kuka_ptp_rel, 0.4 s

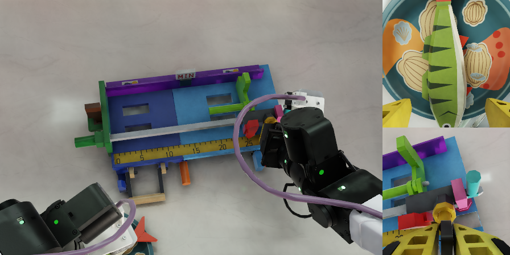R joints 27 73 37 -9 13 28, 327 -184 109, 72 11 -68, -3 -98 -20, 11. L joints -53 70 44 -58 1 9, 121 141 74, 5 -10 -99, -89 -46 0, 65. Camera 3 2 859, 40 -5 -91, -3 -100 4

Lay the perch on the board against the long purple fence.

R: GRIP(8.2)
L: PTP_REL {A1 -0.09, A2 0.80, A3 -0.49, A4 0.87, A5 0.01, A6 -0.39}
L: GRIP(66.0)
